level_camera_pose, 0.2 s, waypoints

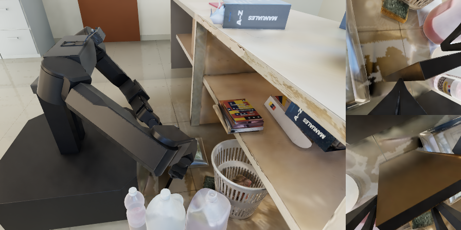R 12 768 678, -30 91 30, 34 -19 92, 75. L -30 774 798, 39 82 -42, -6 -43 -90, 0. Camera 573, 0 56 83, 100 0 0
R503692419470591530534481592075 L492694450539582458494457410000

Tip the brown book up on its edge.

R504693419471591529534481592074 L491695452538582458494457410000
